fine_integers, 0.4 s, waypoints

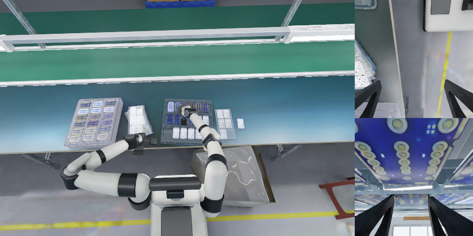R 646 -75 23, 59 -5 -80, 9 100 1, 46. L 300 215 153, -1 -2 -100, -100 1 1, 89. Camera -114 -9 1264, 48 -1 -87, -3 -100 -1
64639,-7545,2316,1175,25009,-316,4623,30027,21510,15270,21940,-22263,111,8897

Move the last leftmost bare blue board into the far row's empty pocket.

64659,-7551,3083,1173,25008,-326,5802,30026,21516,15275,21942,-22265,108,8895
